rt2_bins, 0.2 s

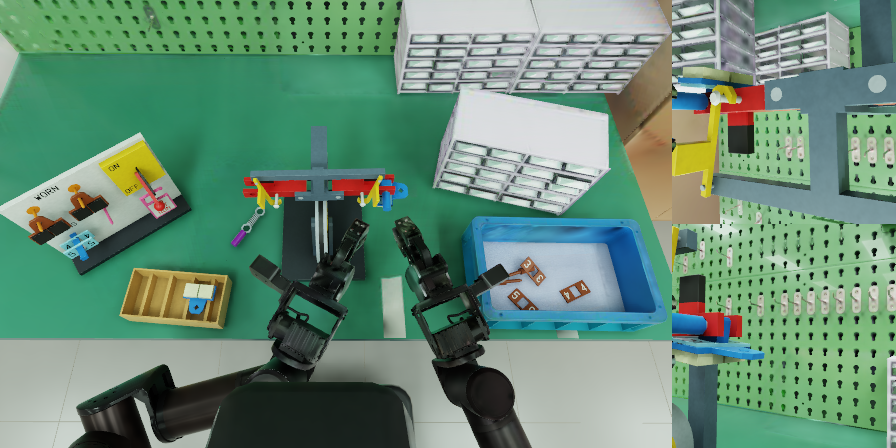R 473 -134 267, 91 41 2, 2 0 -100, 27. L 455 -54 291, 89 -46 -2, -1 -6 100, 23. Camera 138 -19 990, 43 1 -90, 2 -100 0

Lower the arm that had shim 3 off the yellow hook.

0 129 130 129 126 132 127 188 138 137 138 121 130 121 197
